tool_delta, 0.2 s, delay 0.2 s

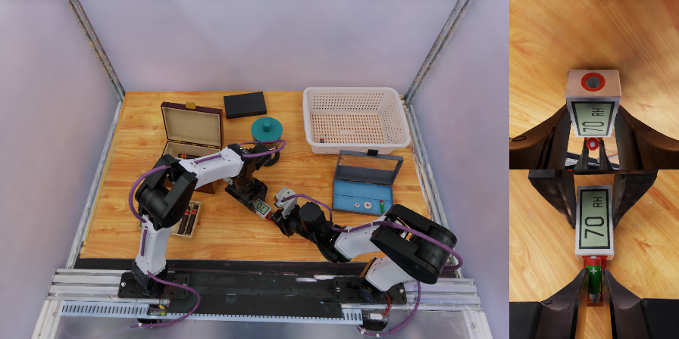R 48 934 378, -70 41 59, 64 0 77, 13. L -9 955 428, 6 100 -1, 64 -3 77, 40. Camera 976, -1 86 50, 100 2 0

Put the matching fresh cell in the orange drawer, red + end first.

R470500493500489500487 L507486514508504500460
